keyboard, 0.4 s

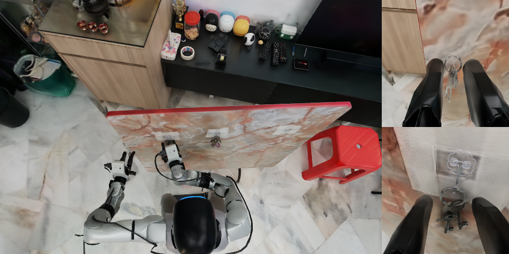R -97 999 282, -29 40 87, 95 0 32, 36. L -271 982 237, 10 29 95, 100 -1 -10, 17. Camera 1440, 0 94 35, 100 0 0

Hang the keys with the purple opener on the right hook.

R> d66 r7 s28 i2 j1 z7 L> x16
